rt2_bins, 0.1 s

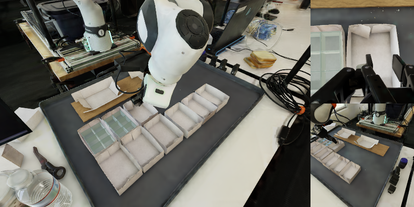R 594 -131 75, -49 0 -87, 2 100 -2, 35. Camera 919 -362 469, -52 47 -72, 66 75 1

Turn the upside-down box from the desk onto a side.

0 114 111 128 119 116 120 105
